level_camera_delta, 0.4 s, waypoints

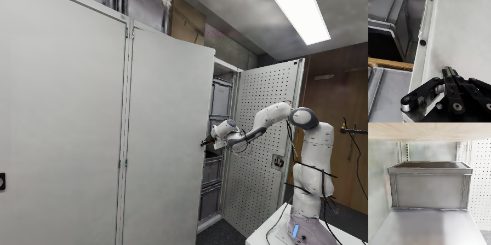R 177 268 1106, -45 65 61, -74 11 -67, 0. Camera 854, 1 8 100, 100 -9 0

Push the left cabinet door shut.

R437506615490511515499
